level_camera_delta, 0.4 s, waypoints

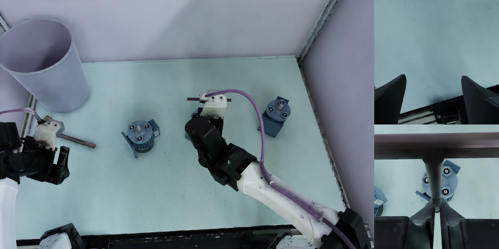R 66 691 388, 1 38 93, 100 2 -2, 7. L -365 750 255, 14 87 47, 96 0 -29, 70. Camera 926, 2 88 47, 100 -2 0

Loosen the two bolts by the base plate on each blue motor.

R532521497500521496493 L500500500500500500501
